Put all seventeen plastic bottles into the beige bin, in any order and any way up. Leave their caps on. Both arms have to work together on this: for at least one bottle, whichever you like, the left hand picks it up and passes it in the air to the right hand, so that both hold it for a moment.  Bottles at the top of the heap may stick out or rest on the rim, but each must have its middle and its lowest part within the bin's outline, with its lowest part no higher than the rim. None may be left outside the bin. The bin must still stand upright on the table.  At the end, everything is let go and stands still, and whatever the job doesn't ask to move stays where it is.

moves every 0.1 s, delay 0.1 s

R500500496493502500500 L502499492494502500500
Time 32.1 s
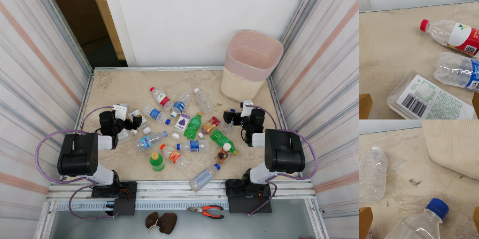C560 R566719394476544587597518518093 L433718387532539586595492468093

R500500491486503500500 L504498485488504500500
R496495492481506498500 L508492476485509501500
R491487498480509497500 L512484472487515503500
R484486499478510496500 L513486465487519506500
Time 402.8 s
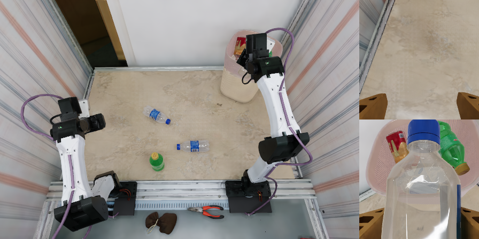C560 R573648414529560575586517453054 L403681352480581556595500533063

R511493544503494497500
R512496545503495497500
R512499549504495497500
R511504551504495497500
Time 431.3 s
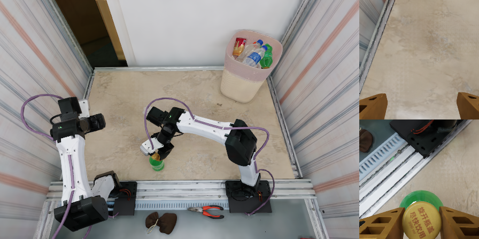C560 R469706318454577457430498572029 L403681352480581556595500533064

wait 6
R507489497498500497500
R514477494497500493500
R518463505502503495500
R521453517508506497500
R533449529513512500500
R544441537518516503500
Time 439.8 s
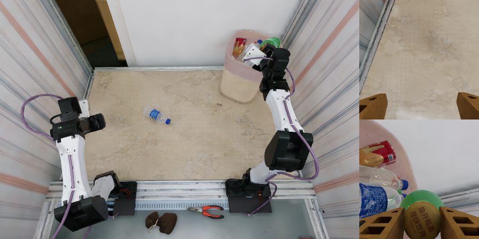C560 R587649429509512599540409507033 L403681352480581556595500533064

R505504500502502502514
R504502499
R498504491498504502500
R492504483494506504500
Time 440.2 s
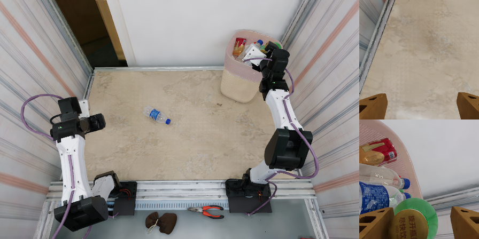C560 R588650430510512599541409507051 L403681352480581556595500533064

R490501480491508509500
R487497478489508514500
R490487480490510518521
R493479482491511521521
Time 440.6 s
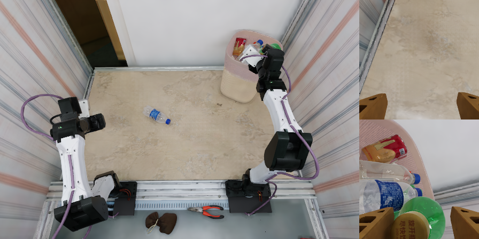C560 R585653427514521597548413512056 L403681352480581556595500533064

R494481483491512523531
R494492485490511524521
R494505488487511525511
R494515491485510525500
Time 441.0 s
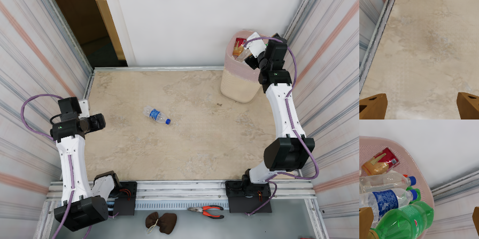C560 R582640423518527594568427508092 L403681352480581556595500533064

R493519493484510526500
R493518491484510526500
R492515490485511526500
R491513489485511525500
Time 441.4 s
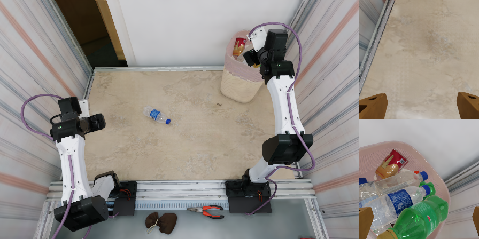C560 R581641423518539590582444508092 L403681352480581556595500533064

R490515488485510526500
R490517487485510526500
R490518486485510526500
R488518487485509527500
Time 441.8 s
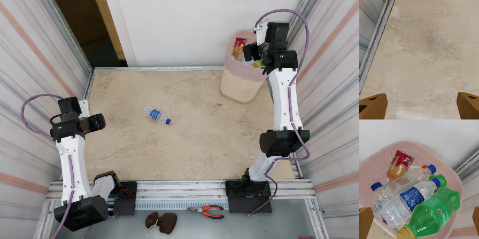C560 R579639422518549585593465501092 L403681352480581556595500533064

R489510493490509526500
R491503498494510525500
R494506497495507518500
R495510495494504512500
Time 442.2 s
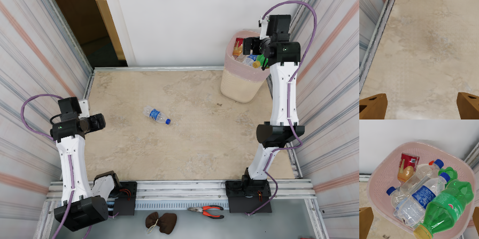C560 R577635423514554583599488490092 L403681352480581556595500533064

R495516493493501507500
R495513495494499505500
R495511496495499503500
R495511496495498503500
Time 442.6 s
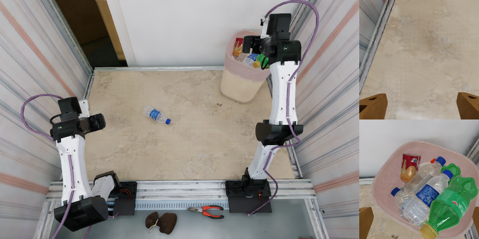C560 R577636422514557581599492489092 L403681352480581556595500533064

R496509498496498502500
R498507499497499501500
R498504500
R499502501
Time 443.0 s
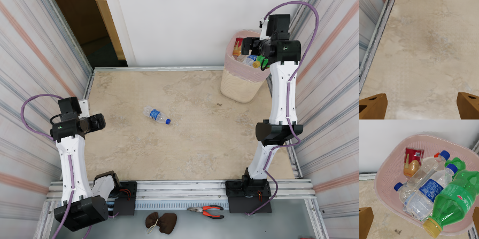C560 R576639421512560579599494490092 L403681352480581556595500533064

hold
R501497500
R501496500
R500497500
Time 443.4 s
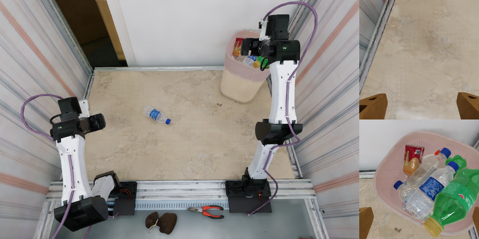C560 R576640421512561578599494490092 L403681352480581556595500533064

R500497500
hold
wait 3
R486503500501496500500
R471507500500492499500
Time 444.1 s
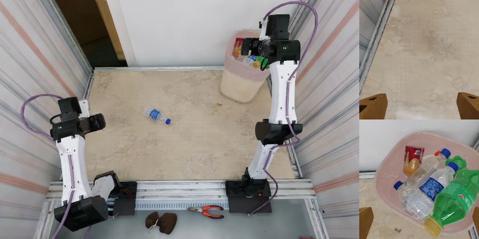C560 R576640421511561578599494490092 L403681352480581556595500533064

R470506499500491499500
R465500496502489499500
R465498493503489499500
R461503490502487498500
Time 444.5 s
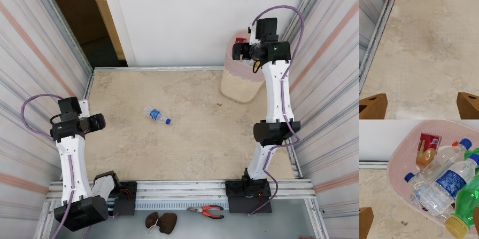C560 R566648421505567574600493499092 L403681352480581556595500533064

R469497492503490499500
R470497492504490499500
R469499492503489499500
R462506489502487499500
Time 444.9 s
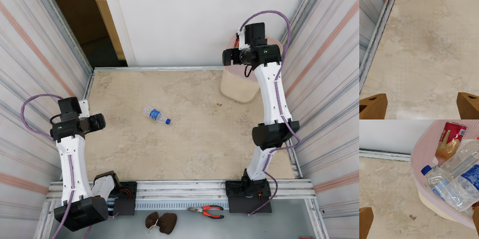C560 R557652419499569572599492508092 L403681352480581556595500533064

R467501491503489499500
R468502491503489499500
R468501491503489499500
R462505489502487499500
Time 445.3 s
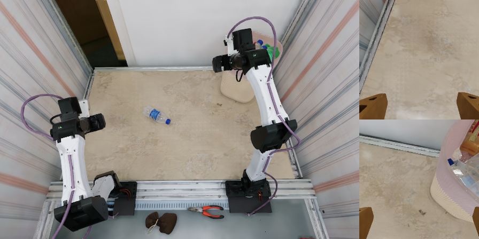C560 R546659416493572569598492519092 L403681352480581556595500533064

R469501490503489500500
R469502490502489500500
R469504489502489500500
R462507487502487500500
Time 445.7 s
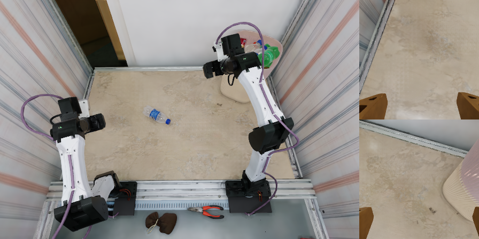C560 R536664413487575565595491529092 L403681352480581556595500533064

R468506489502488500500
R469506489502488501500
R469506490502489501500
R463512488501487500500
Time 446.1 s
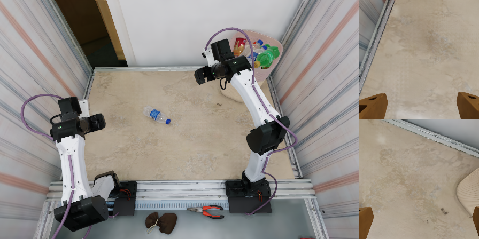C560 R526670410481577561592492539092 L403681352480581556595500533064

R468508490502489500500
R468511491501488500500
R468517492500488500500
R462523490499487500500
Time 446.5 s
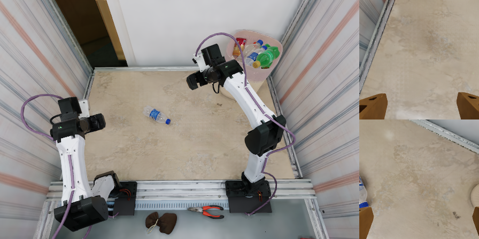C560 R516673406475577558587492548092 L403681352480581556595500533064

R467522492498489499500
R466526492498489499500
R466529493497488499500
R462532490497487499500
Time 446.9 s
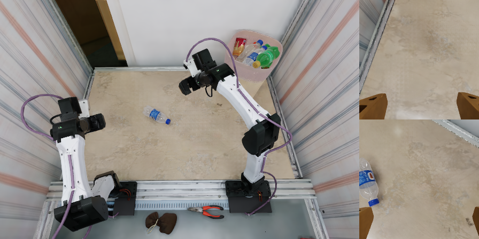C560 R507678402470579554582493556092 L403681352480581556595500533064

R468528492497489499500
R468530491497489499500
R467530490498488499500
R462534488497487499500
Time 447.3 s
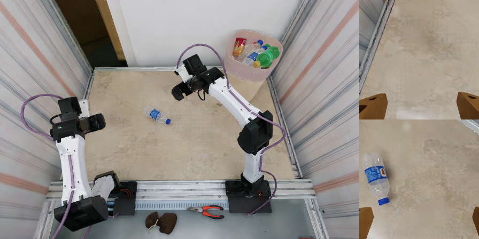C560 R498684399466581548577494564092 L403681352480581556595500533064

R468530489497488499500
R468531490497488499500
R468530490498488499500
R463532488498487499500
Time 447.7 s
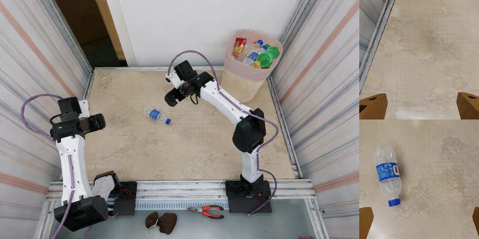C560 R488693395462583541569496572092 L403681352480581556595500533064

R468527489498489499500
R468527489498489500500
R467524491499489500500
R464524492500488501500
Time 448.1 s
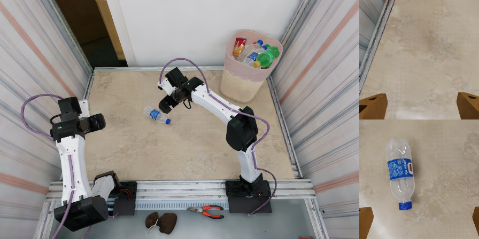C560 R480702391461585535563497578092 L403681352480581556595500533064

R468520493501489501500
R475519494501491501500
R481516498501493501500
R483516499501494501500
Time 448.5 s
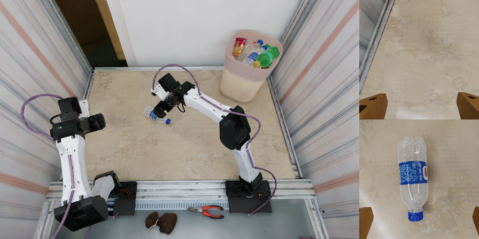C560 R473708388459586530557498582092 L403681352480581556595500533064

R484517499500495501500
R485515498500495501500
R486512497500495501500
R487510498501495501500
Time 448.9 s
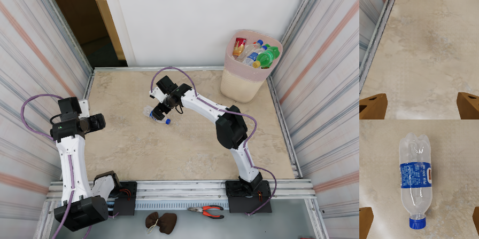C560 R471714388460587528555498584092 L403681352480581556595500533064

R487509498501496501500
R487510498501496501500
R488510498501496501500
R490508498501496501500
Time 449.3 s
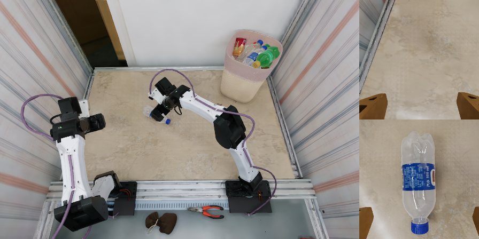C560 R469715387459587528554498584092 L403681352480581556595500533064

R491505499501496501500
R492504499501497501500
R493505499500497500500
R493504499500497501500
R493505498500497500500
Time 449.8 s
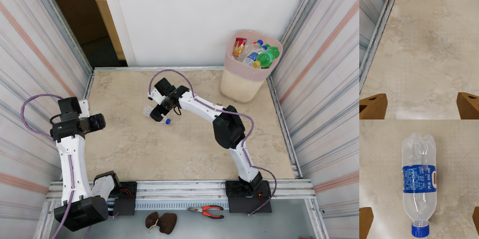C560 R468716388459587528553498585092 L403681352480581556595500533064

R495505497
R496503498
R497500499
R499498501
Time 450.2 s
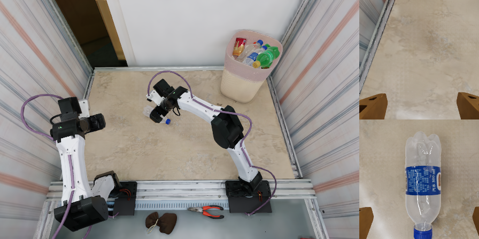C560 R467718387459587527551498586092 L403681352480581556595500533064

R499498501
hold
hold
hold
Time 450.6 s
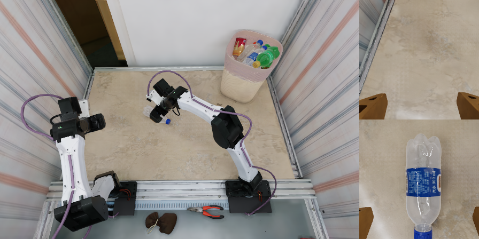C560 R467717387458587527551498586092 L403681352480581556595500533064

hold
R492509508502501502495
R483519516504502504495
R481529516503502503495
R484534512
R489529508
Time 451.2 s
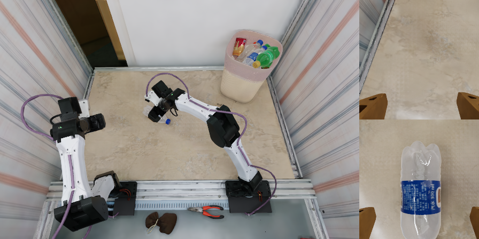C560 R463724390456586528551497586087 L403681352480581556595500533064

R491522508
R492518507501502501500
R494519506
R496519505499503499500
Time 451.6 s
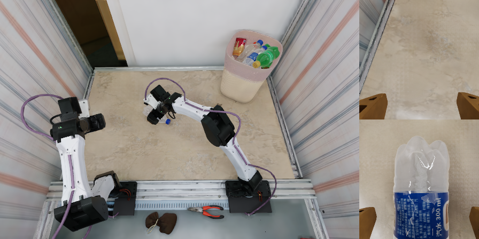C560 R460732392456585528550497586086 L403681352480581556595500533064

R497518503499503499500
R498511503500503499495
R500505502500503499495
R500501502500503500492
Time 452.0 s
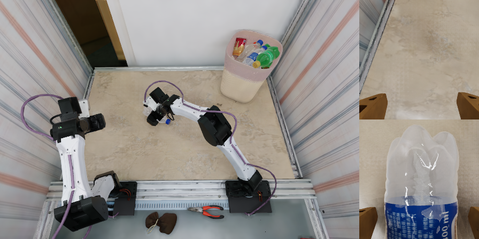C560 R459737392457586527550498587083 L403681352480581556595500533064

R501500503500503500492
R502502502500503499492
R502502502500503499492
R502502502500503499492
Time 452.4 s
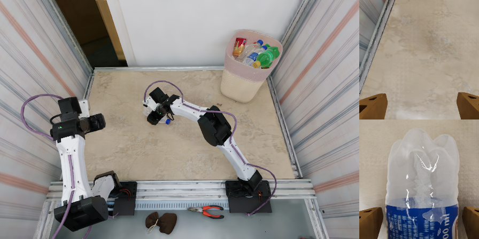C560 R458737392456586528550498586071 L403681352480581556595500533064

R502502502500502499492
R502503501500501499492
R502502501500501499492
R502501500500501499492
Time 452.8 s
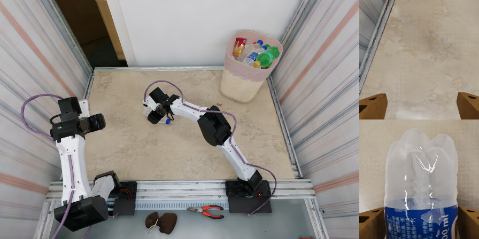C560 R458737392457586528552498586059 L403681352480581556595500533064

R502501500500500499492
R501501500500500499492
R501501500500500499495
R501501499500500500495
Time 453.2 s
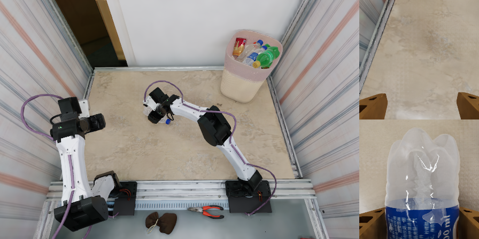C560 R459737393457586528552498585055 L403681352480581556595500533064

R501501499500500500506
R501501499
R501501499
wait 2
R501501499
hold
R501501499
R507493494497500497500
R512484490495500494500
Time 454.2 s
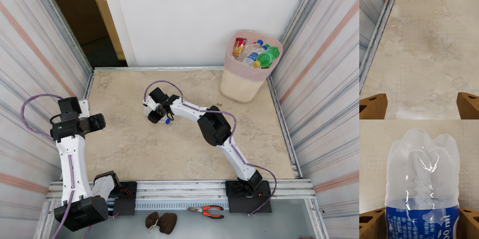C560 R458737393457586529552498585055 L403681352480581556595500533064

R517468496496502496500
R519451504498504498500
R528436515502508501500
R534420525505512504500
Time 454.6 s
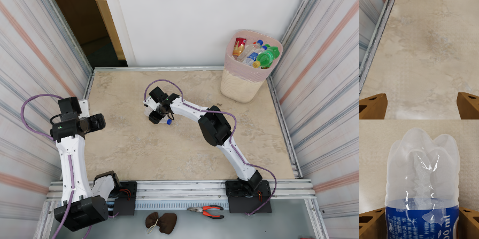C560 R462735391461589525553499585055 L403681352480581556595500533064

R529426524506511506500
R533425526507512507500
R536430523506513506500
R544432524505515506500
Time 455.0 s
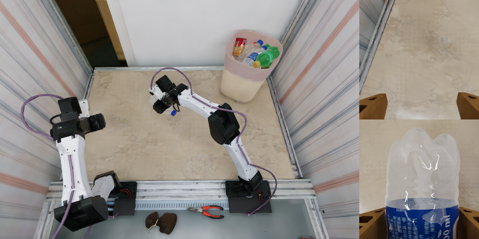C560 R469717401459584536563497578055 L403681352480581556595500533064

R550431525504516506500
R554429526505517507500
R554430525506517507500
R552428523507516508500
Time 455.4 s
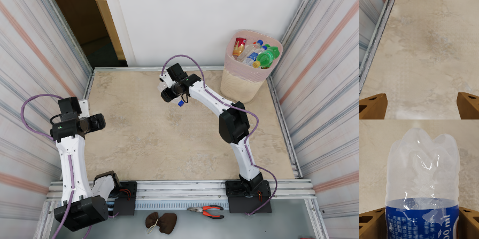C560 R481705410461581545573498568055 L403681352480581556595500533064

R551427522507516508500
R537440514506512506500
R538437514507512507500
R542434514508513508500
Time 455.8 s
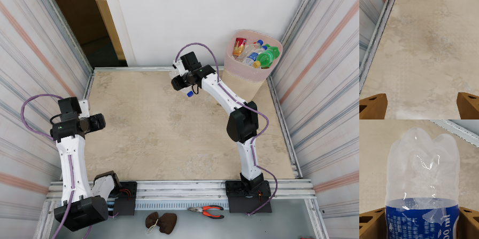C560 R495693419464577554583499556055 L403681352480581556595500533064

R550426518510515509500
R541433513509512508500
R543430513510513508500
R545430512510513509500
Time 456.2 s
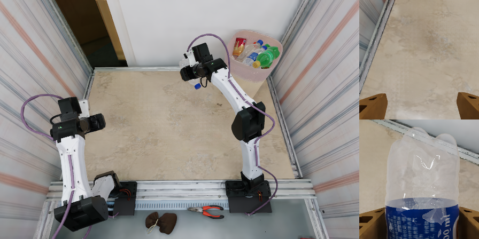C560 R506682426468572562589502545055 L403681352480581556595500533064

R551427515511515510500
R541438509510512508500
R545436510511513508500
R546435510512513509500
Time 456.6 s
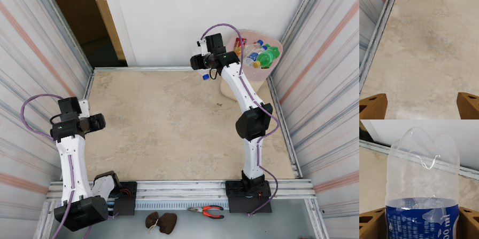C560 R519671434472566570594505533055 L403681352480581556595500533064

R549429513514514510500
R554432514514515510500
R540449508510511507500
R521467501506506504500
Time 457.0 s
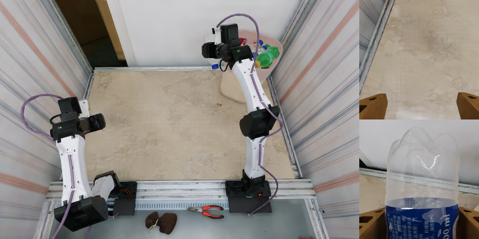C560 R532656440477555580597510521055 L403681352480581556595500533064

R508482497503502502500
R502488495
R502489495
R502489495
R501489495
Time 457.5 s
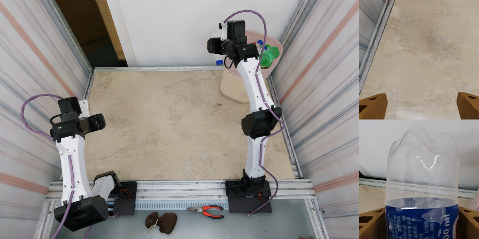C560 R536652441479553582598511517055 L403681352480581556595500533064

R501488496
R501488496
R501489497
R501494498
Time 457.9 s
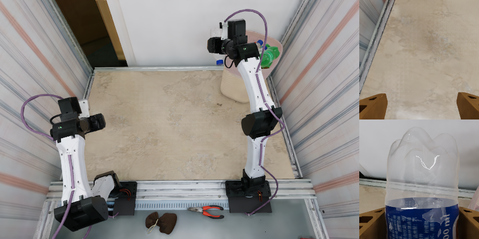C560 R536651441479552583598512517055 L403681352480581556595500533064

R501494498
R501494498
R501494498
R501494498
R501495498
R501496499
R500498499
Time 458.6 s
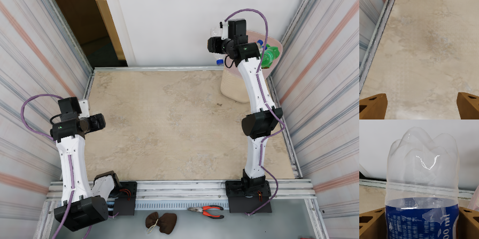C560 R537649440479551583598512517055 L403681352480581556595500533064

hold
R500502501
R500503501
R500502501
R499502501
R500502501
R500502501
R500502501
R499502501
R513497506501505500500
R527491510503510500500
R537485515505513501500
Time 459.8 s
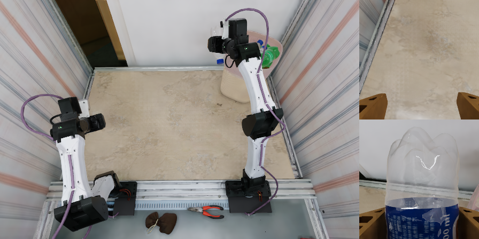C560 R537648440479551584598512517055 L403681352480581556595500533064

R545484519506515501500
R540492520504514501500
R537504524502513501500
R536514528501514502500
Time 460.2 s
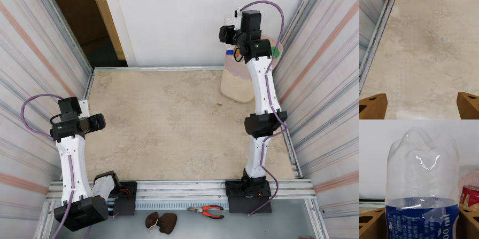C560 R550635443489539591599513506055 L403681352480581556595500533064

R539517530501514502500
R543515533504516502500
R544509535507516502500
R541507534508515502500
